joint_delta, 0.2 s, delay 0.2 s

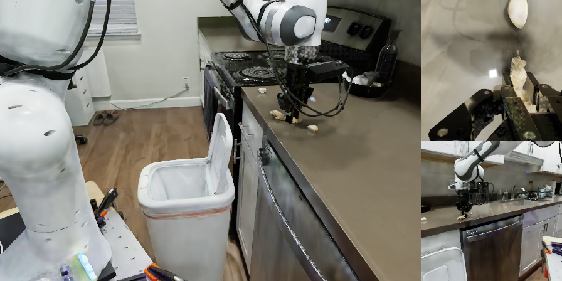R joints -6 25 4 -101 -1 126 -88, 654 -28 13, 0 1 -100, -100 6 0, 21. Camera -22 -490 356, 54 69 -47, 79 -62 -1

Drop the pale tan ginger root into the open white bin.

R501493499493498500501479
